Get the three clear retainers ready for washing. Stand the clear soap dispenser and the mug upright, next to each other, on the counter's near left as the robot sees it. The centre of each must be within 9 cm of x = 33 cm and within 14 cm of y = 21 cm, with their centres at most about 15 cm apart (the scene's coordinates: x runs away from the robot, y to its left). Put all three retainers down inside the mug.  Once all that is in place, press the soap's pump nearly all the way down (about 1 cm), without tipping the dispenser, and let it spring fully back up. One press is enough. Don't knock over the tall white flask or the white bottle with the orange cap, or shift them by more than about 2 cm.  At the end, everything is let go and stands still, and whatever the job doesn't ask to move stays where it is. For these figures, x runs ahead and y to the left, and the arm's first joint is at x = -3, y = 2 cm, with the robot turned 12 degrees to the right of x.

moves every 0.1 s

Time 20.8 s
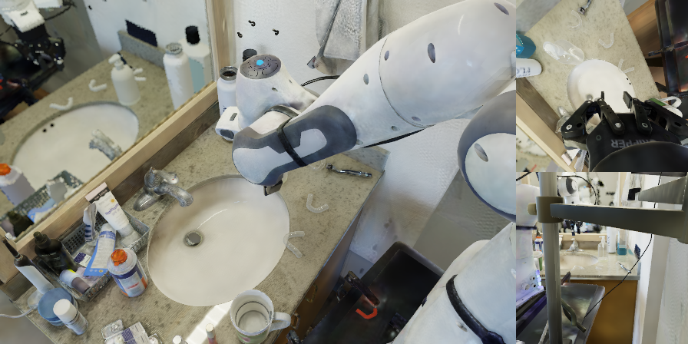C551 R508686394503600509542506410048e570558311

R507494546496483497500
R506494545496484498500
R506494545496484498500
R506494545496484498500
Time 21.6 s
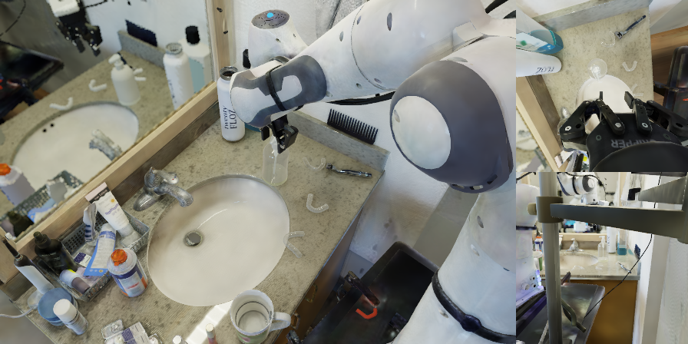C551 R514682422505600508568502427054e561562324

R501503528496494499500
R500504525497497500500
R500503523497498500500
R501502519
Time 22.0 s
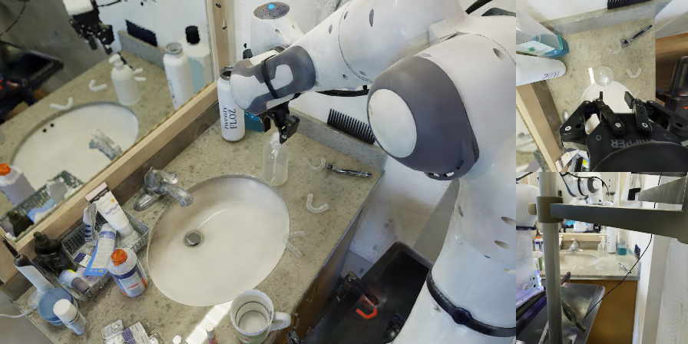C551 R515683430506600507570501429054e558565329

R500502516
R500501513
R499501510
R499500509
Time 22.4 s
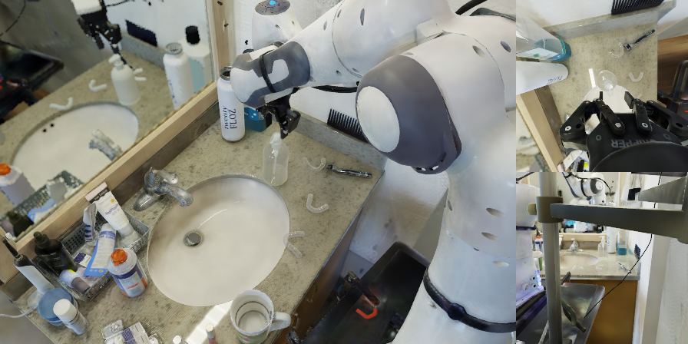C551 R516684435506600507571501429054e556567332

R499500507
R499500507
R499500507
R499500504
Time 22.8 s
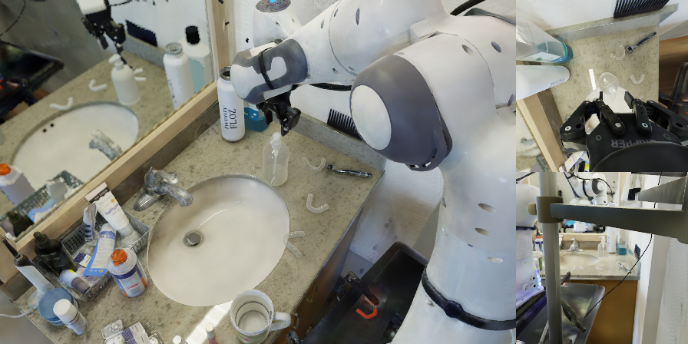C551 R516685438506600507571501429054e556568334

hold
R498499498
R498498497
R498498497
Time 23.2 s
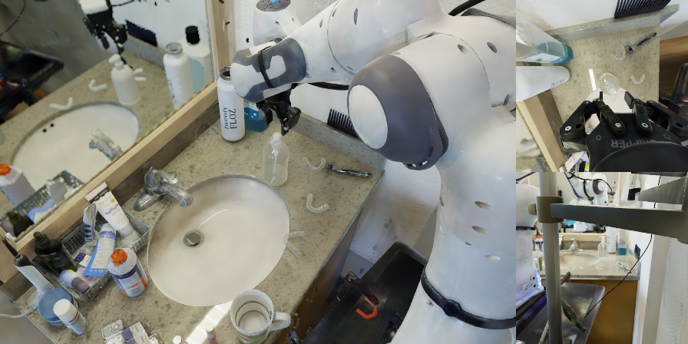C551 R516685438506600506571500429054e555568335

R498498498
R498499498
hold
hold
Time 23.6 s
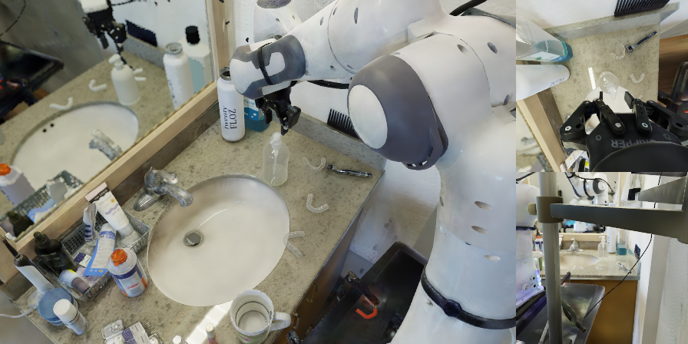C551 R516684438505600504571500429054e555569335

hold
hold
hold
hold
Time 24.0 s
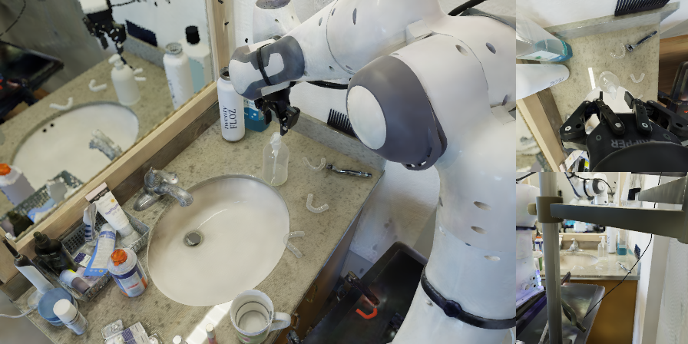C551 R515685437505600504571499430054e555569335

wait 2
R502509501500498500500
R502519502500495500500
R502526502500495500500
R502529503501496501500
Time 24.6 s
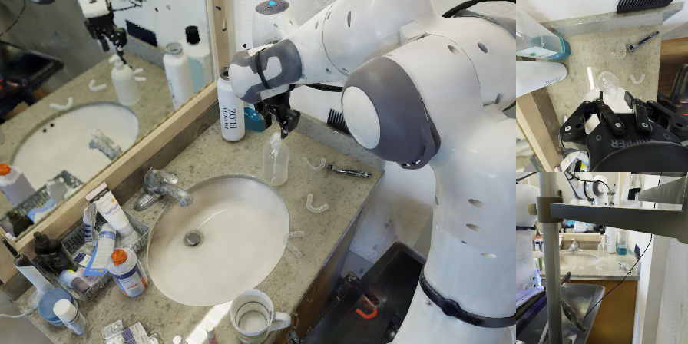C551 R516689437506600503573498432054e554570336

R502523504
R502520503
R502517502
R501515501
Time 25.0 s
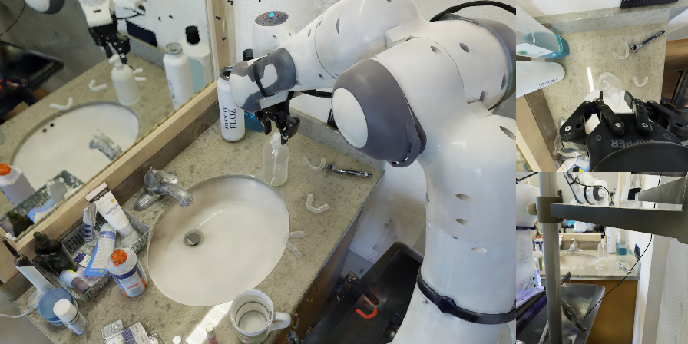C551 R516695438506600503574498433054e552572339

R501513500
R501512499
R500511499
R500512499
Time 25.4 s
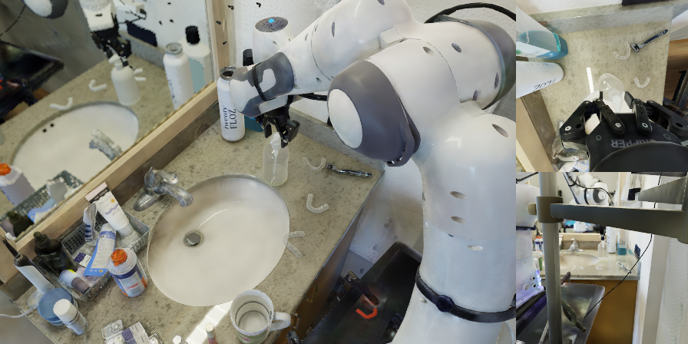C551 R516698438507600504574498433054e551573340

R500512499
R500511499
R500508499
R500505498
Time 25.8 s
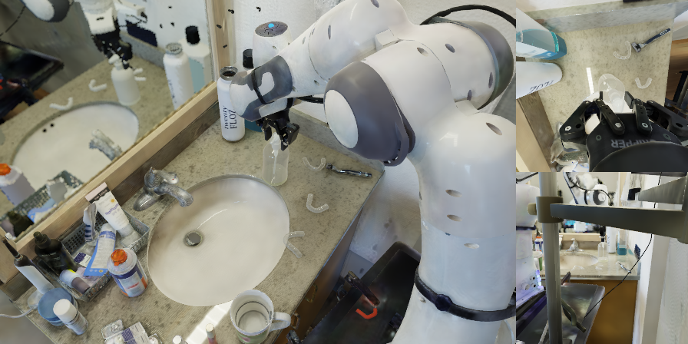C551 R516700438507600504574497433054e550574341

R500503498
R499502498
R500501498
R501500497
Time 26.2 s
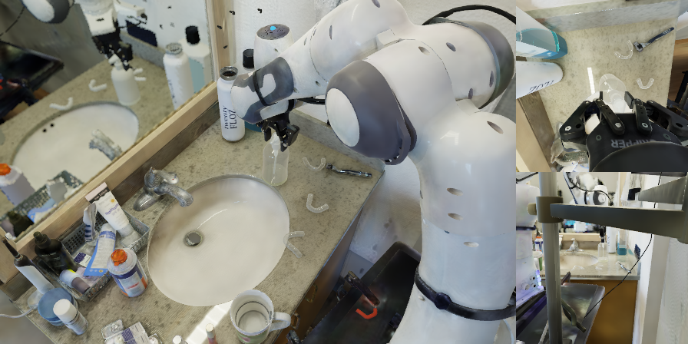C551 R516701439505600505574499433054e551574341

R501498497
R500497497
R500496498
R500496498
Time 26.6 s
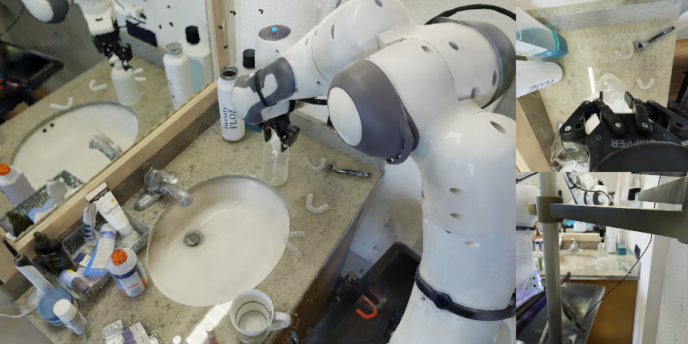C551 R516701438505600505574500433054e551574341

R500498499
hold
hold
hold
hold
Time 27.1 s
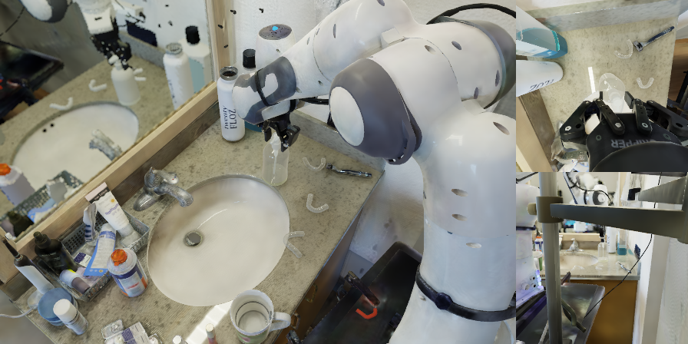C551 R516701438504600505574500433054e551573341

R500501500500500499460
R500501500500500499460
R500500500500500499460
R500500501500500499460
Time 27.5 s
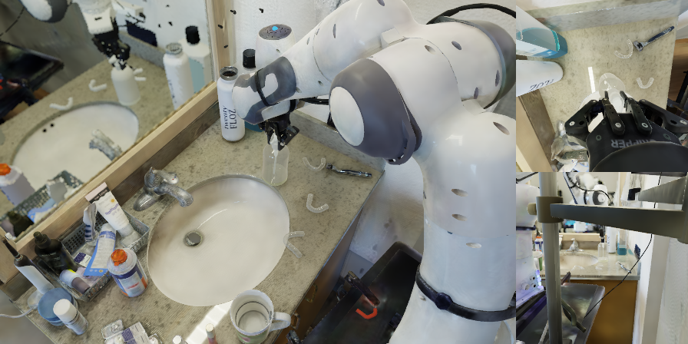C551 R516701438504600505574500433030e551573341

R501500501500500499469
R501500501500500499472
R501500501500500499472
R501500501500500499472
R501500501
R501500501
R501500501
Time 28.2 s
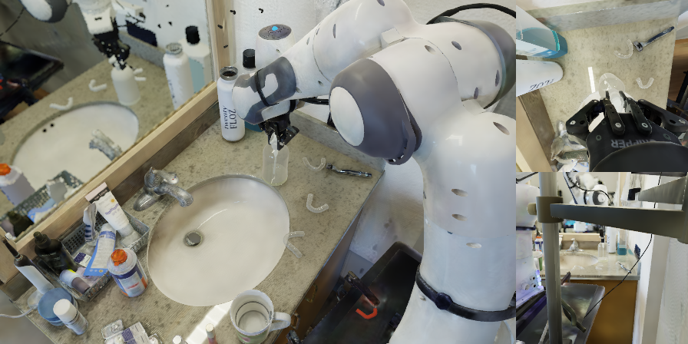C551 R516701438504600505575500433028e551573341

R501500501
R500487500
R500473499
R497463491
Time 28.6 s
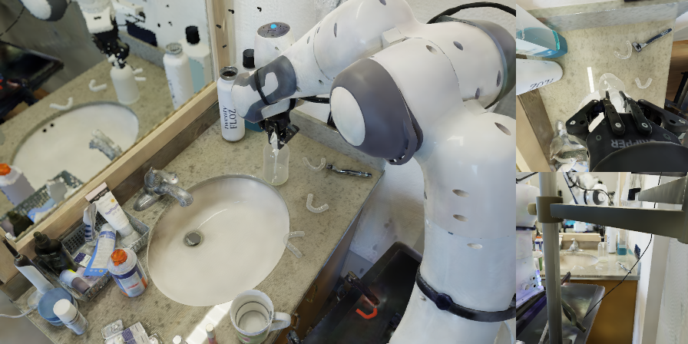C551 R516698438506600504575499434028e552572340

R495456482
R493461469
R492469458
R492478450
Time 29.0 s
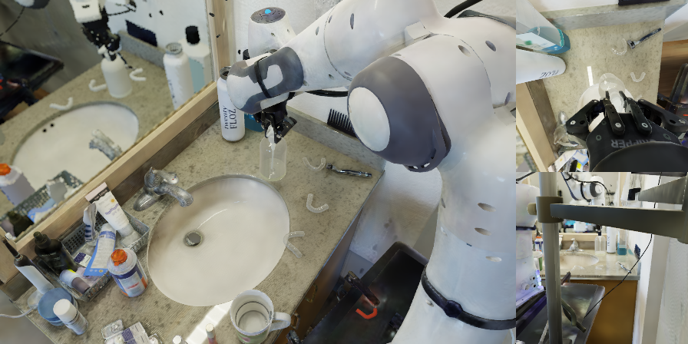C551 R513688431506600505575498434028e555568333

R493483446
R493484445
R493483445
R493482446501502502490
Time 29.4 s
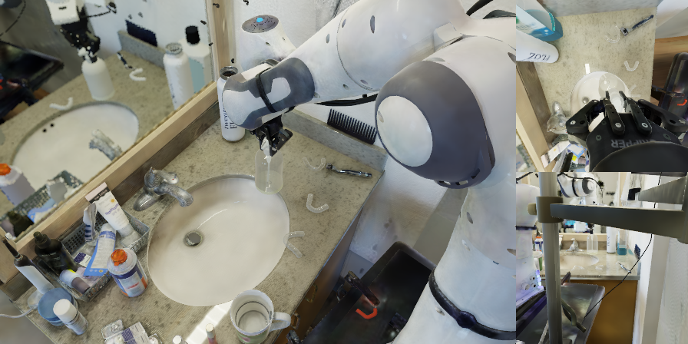C551 R510685417507600504575498434028e560563325

R493482447501502502490
R493482447501502502490
R493482447
R492481447
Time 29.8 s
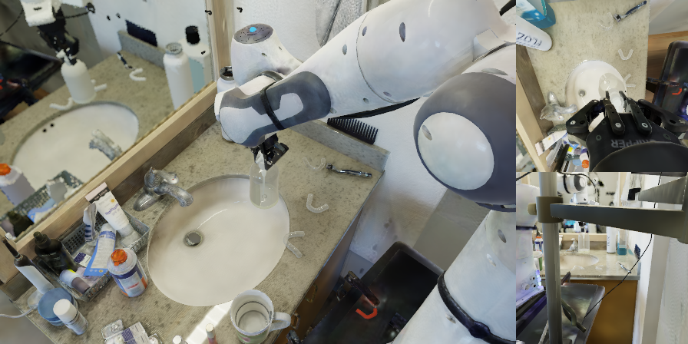C551 R507682403506600504575498434028e565559316

R492481448
R493481449
R493482449
R494482450
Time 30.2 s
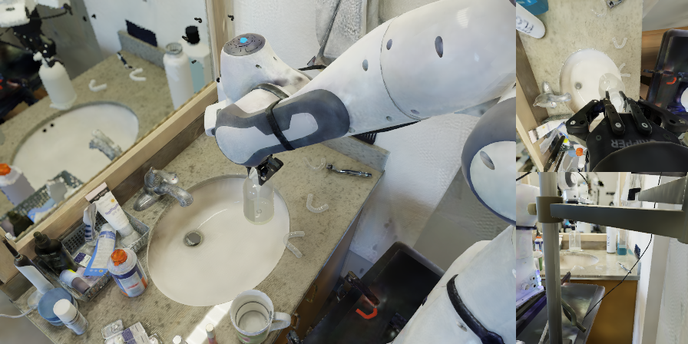C551 R504678389506600503575498434028e571557308

R493482450
R493482451
R493482451
R493483451502501502490
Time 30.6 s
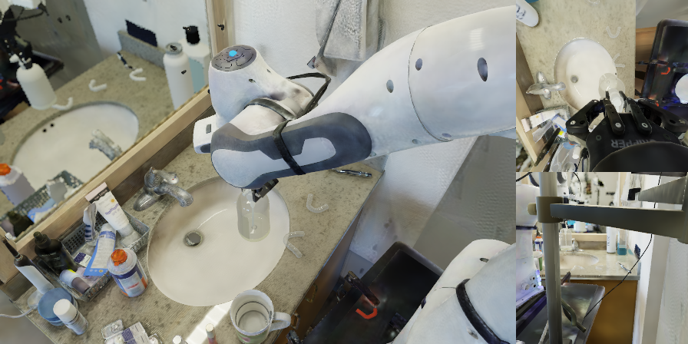C551 R501674375507600504575497434028e577556301

R492483451502502502490
R492484450501502502490
R491485450501502503490
R490486449500503503490
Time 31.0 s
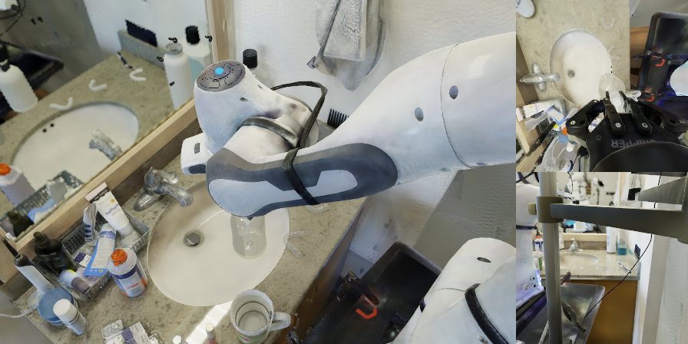C551 R498671361508600506575498434028e583557295

R489487448500503503490
R489489448499506503490
R488490448499509504490
R488492448499511504490
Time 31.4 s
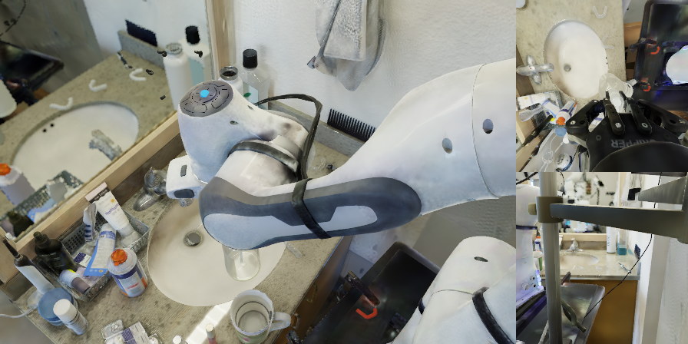C551 R495668347508600505573498431028e587557290

R488492448500512503490
R488494448500513503490
R488494448500513503490
R488495449499513503490
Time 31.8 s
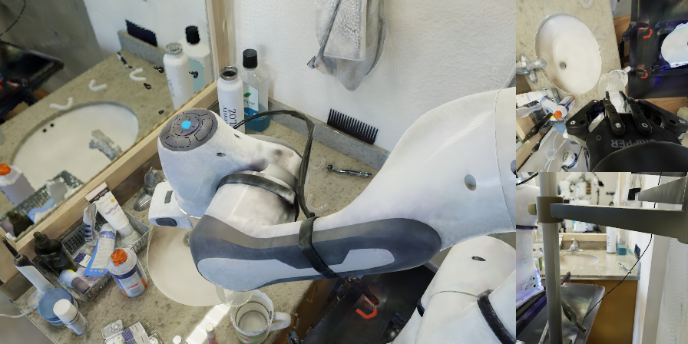C551 R491668333508600506565499424028e590558287

R488496449499513503490
R488496450499513503490
R488496449499513503490
R488497449499513503490
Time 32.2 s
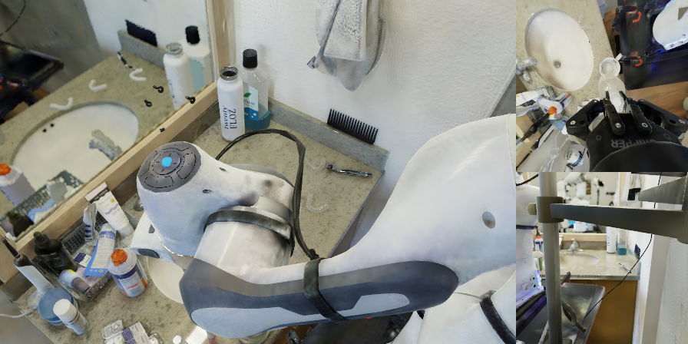C551 R488668318508600505556500417028e591559285

R487498449499513502490
R487506453499512502490
R487515457498511502490
R489528469498509502490
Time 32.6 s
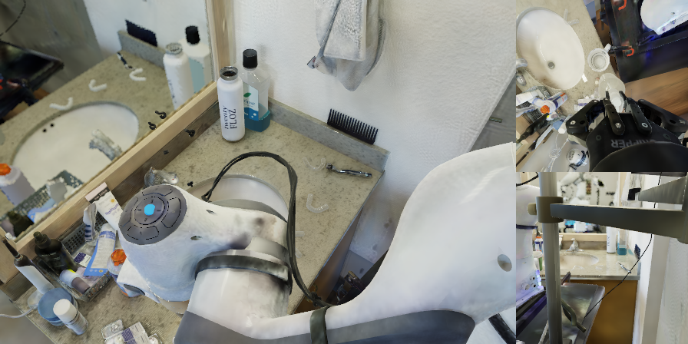C551 R486670306508600505548501412028e590559284

R489539479498506502490
R491548488497504502490
R492551492497503502490
R492549495497503503490
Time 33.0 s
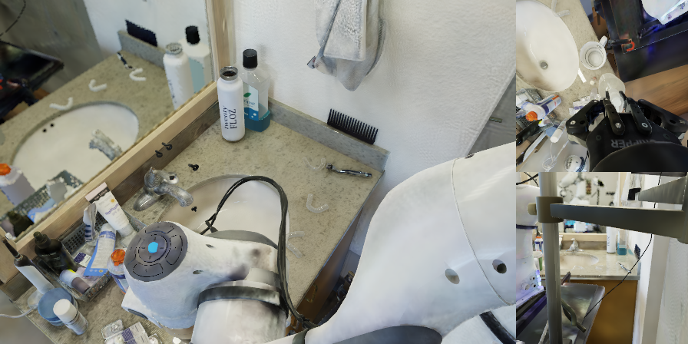C551 R486683302509600504545500411028e583558286

R492544496498503503490
R492536498499502502490
R492529499
R491523501
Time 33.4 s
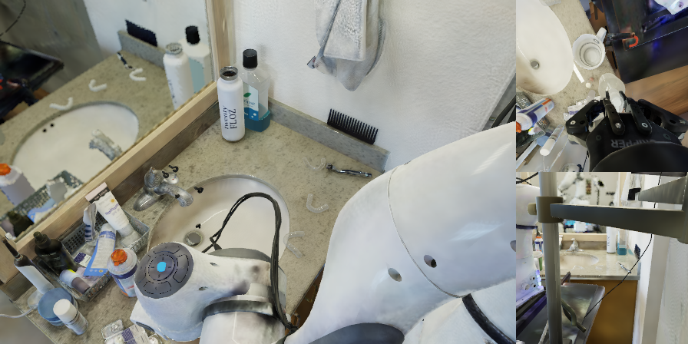C551 R486694301509600503545498411028e575557290

R491519501501502503490
R492514501501502503490
R493512501501502503490
R493510501500502503490
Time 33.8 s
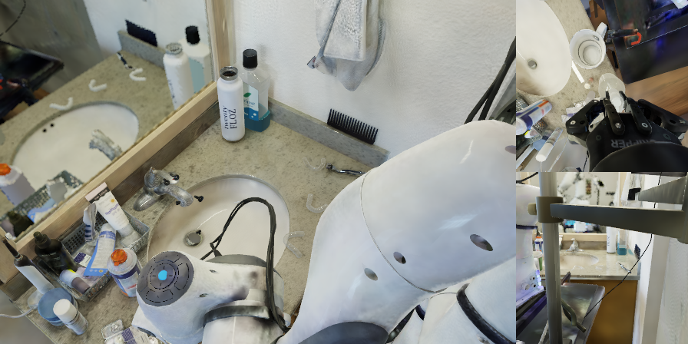C551 R485698301509600503545499411028e571557292

R493510502500502503490
R494508502500502503490
R495506500
R497504497
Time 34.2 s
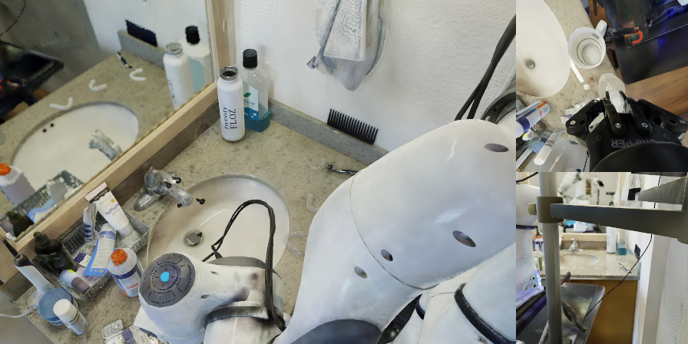C551 R485700301509600502544498410028e569557293

R496502497501501503525
R496501498501501503525
R495500499501501503525
R495500500501502503518
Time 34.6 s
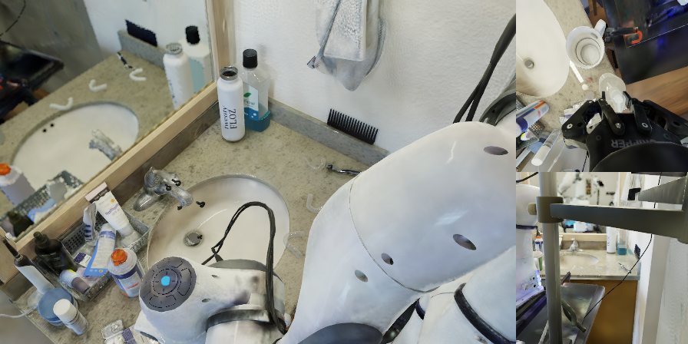C551 R486700300509600502545498411048e569557293

R495500501501502503509
R495500501501502503500
R497500501
R498500502
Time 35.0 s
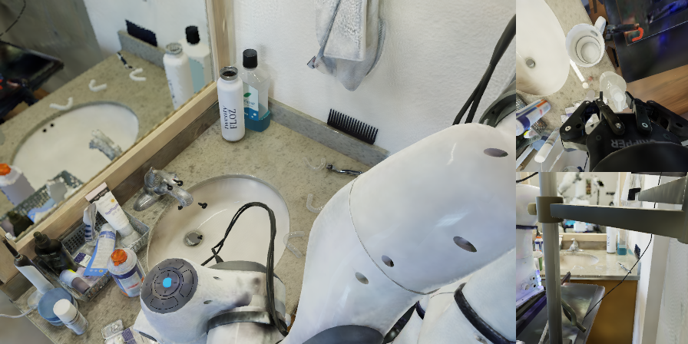C551 R484700300507600503544499410053e569557292

R500500502
hold
hold
hold
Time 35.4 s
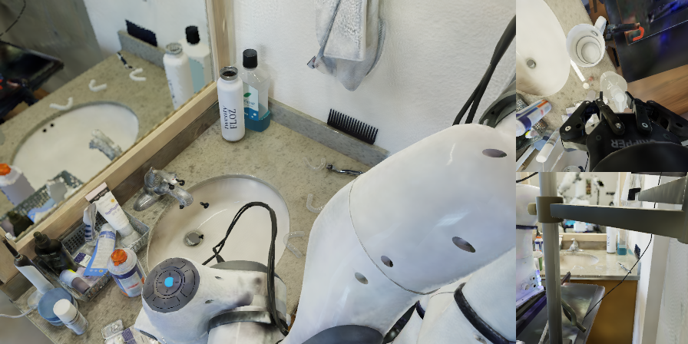C551 R484701300506600503543500410053e569557292

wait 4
R500486500
R500472500
R501459500
R501450498
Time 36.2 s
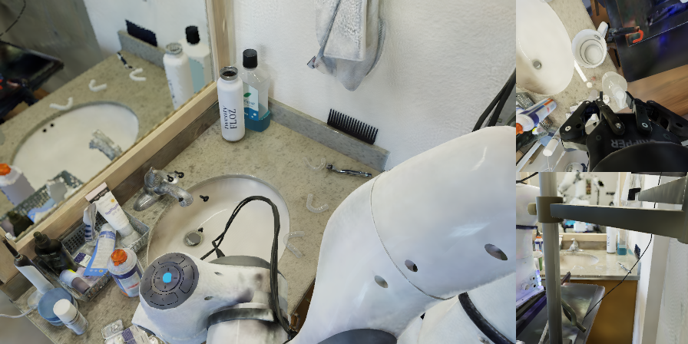C551 R484695302506600505542502409053e574557290

R505451504
R510457510497498499500
R517471520496498499500
R521483526495498499500
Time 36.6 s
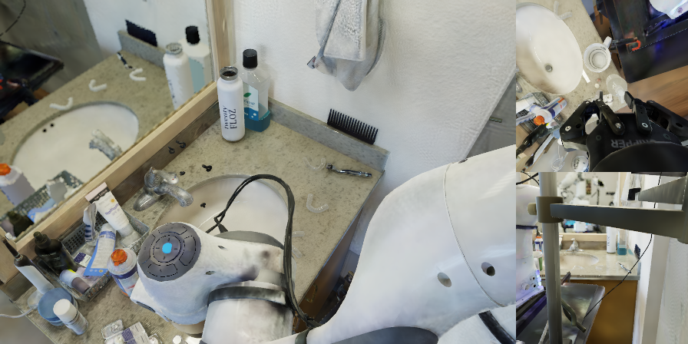C551 R486683308506600507542504409053e584558285

R524493530495498499500
R526499534495498499500
R526502536495497499500
R525503538496497499500
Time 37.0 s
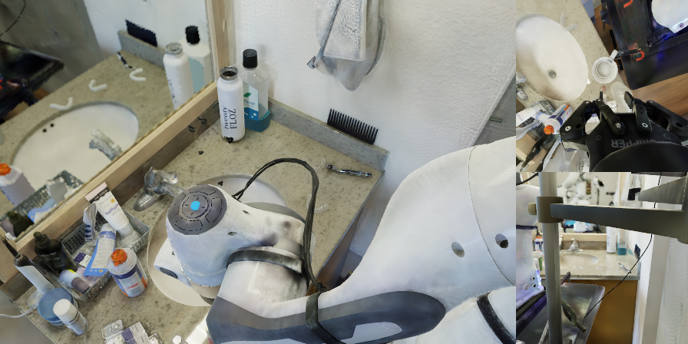C551 R493683319506600505541502409053e588558285

R524504539497501496500
R523506540497506493500
R521509540497509490500
R519512539496512487500
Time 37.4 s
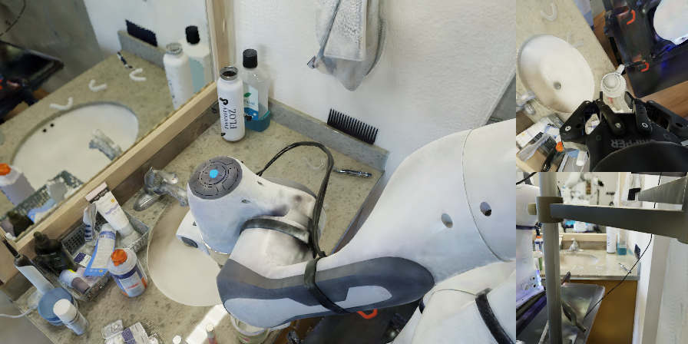C551 R501685332511599505534501406053e587558285

R515514539496514486495
R511516540495516486495
R510517541495516485494
R509518541494517485500
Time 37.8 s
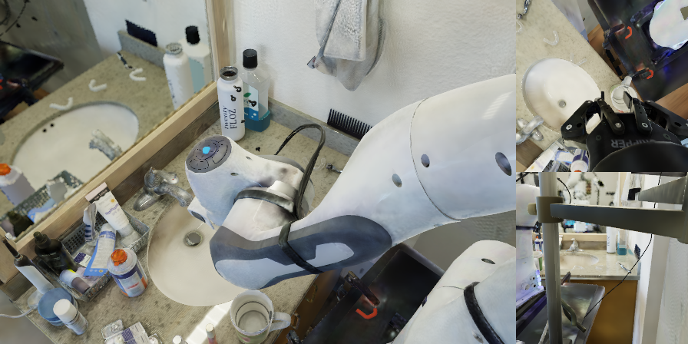C551 R507688344523597502520497402047e577557292

R509519542494517485500
R509520542495517485500
R510520543495517485500
R510521543495517485500
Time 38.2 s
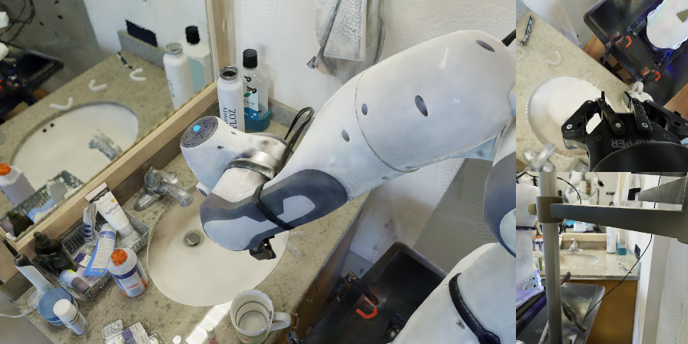C551 R512692356535594495502494400046e567557304

R510521543495517485494
R510521544495517485494
R511521544495517485494
R511522545496518485500
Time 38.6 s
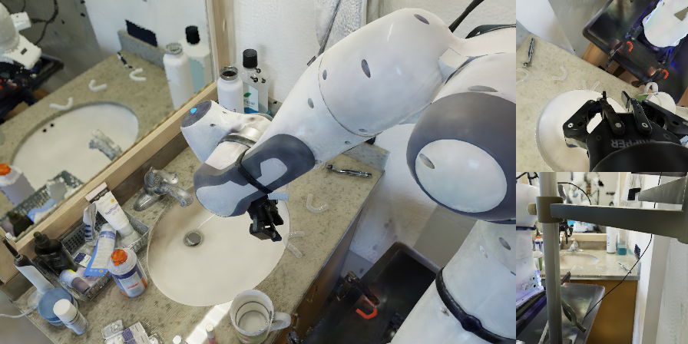C551 R517696368545589487484494401039e559561317

R512522545496518484500
R512523545496517484500
R513523545496517484500
R513524545496517484500
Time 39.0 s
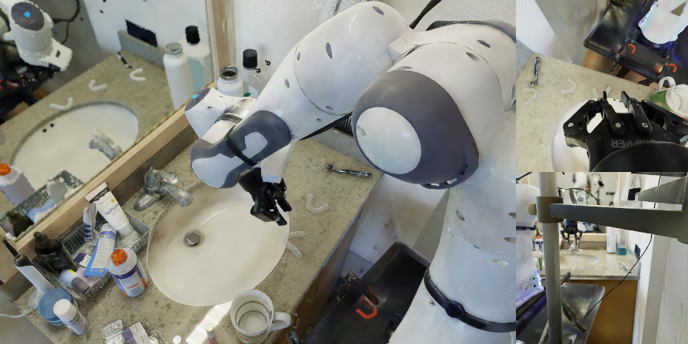C551 R521700381552582478467496406039e551568330

R514526544496518484494
R515527543496518484494
R516530542496515486495
R516531541496512488500
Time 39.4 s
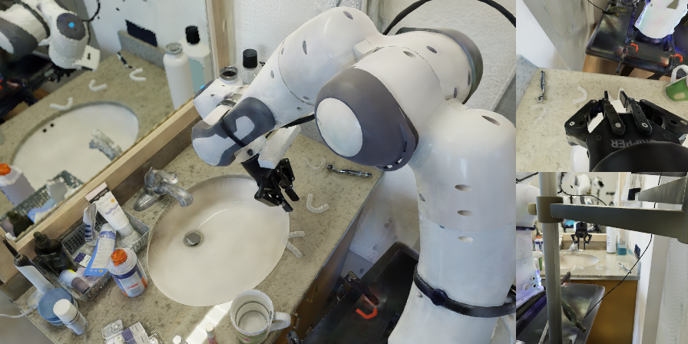C551 R526706393557576468452500412033e546577342

R517533540496508491500
R517532537496505494500
R513525526496502495500
R512523522496501496500
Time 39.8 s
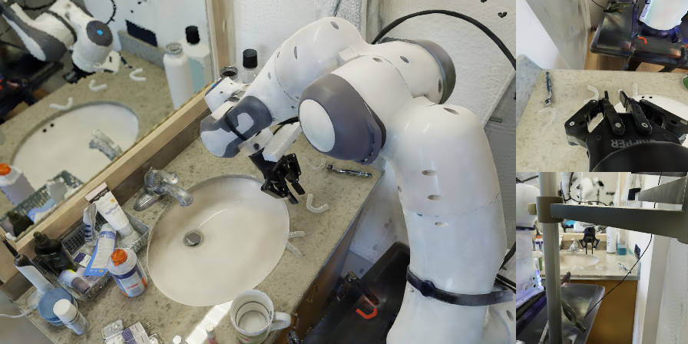C551 R531713403558573464446502416032e543586351

R512521519496499497500
R512520518496499497500
R512519515496499498500
R511518513495498498500
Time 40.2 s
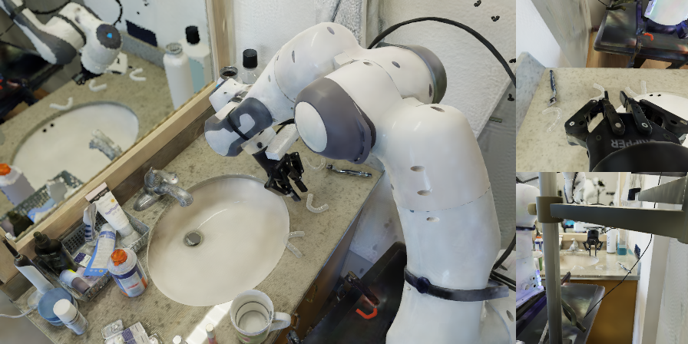C551 R533717407559573464446503416032e542590354

R510517511495498499500
R509516510496498499500
R508515509496498499500
R508515509496498499500
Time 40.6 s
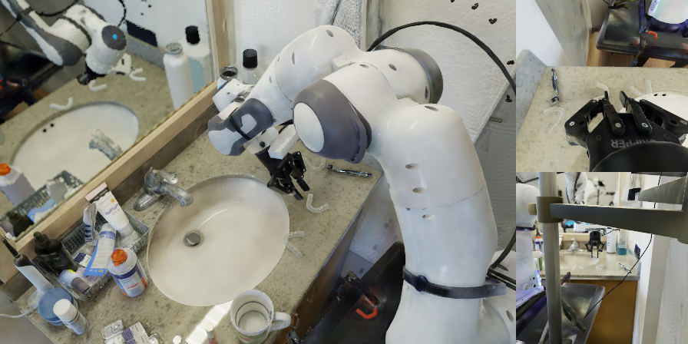C551 R535719410559572464446503416032e542592356

R508516509496498499500
R508516508496498499500
R507514506496498499500
R506512504496498499500
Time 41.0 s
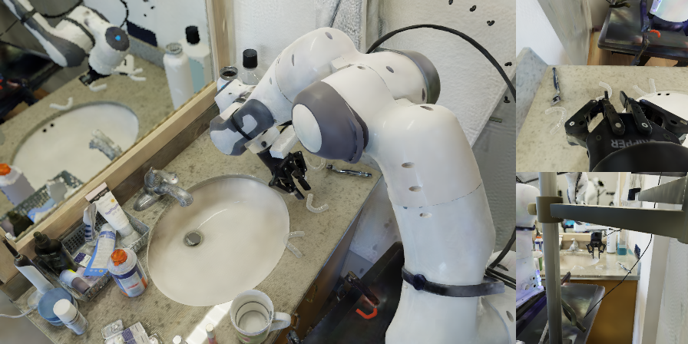C551 R536721411559572464446502416032e542594357

R505511503496498499500
R505510502496498499500
R505509502496498499500
R505509502496498499500
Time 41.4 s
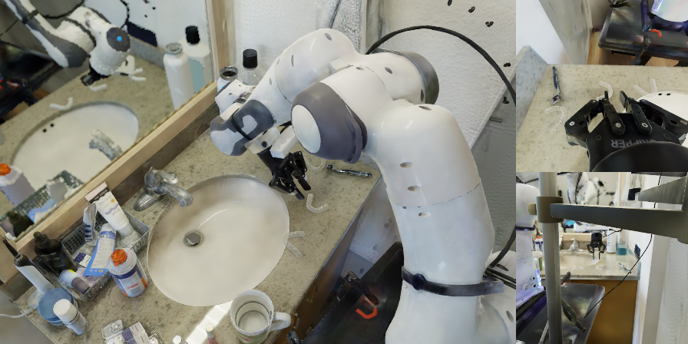C551 R536722412559572464446502416032e542595358

R504508501497499499500
R502505500
hold
R499498499
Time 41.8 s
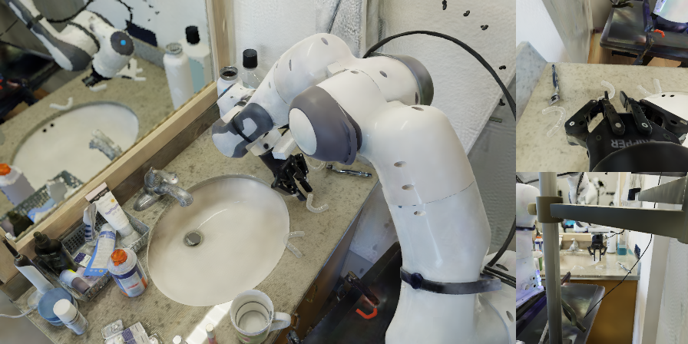C551 R538724413560571463447500415032e541597359

R498497498
R498497498
R499498498
R500499498
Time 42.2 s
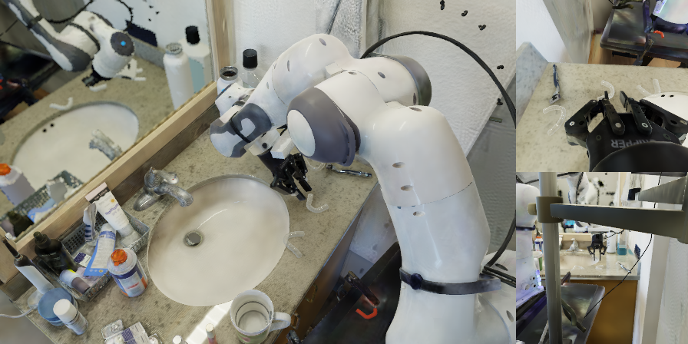C551 R537723413561570463447501415032e541597359

R500499498
R500499498
R500499498
R499499498
R500499498
hold
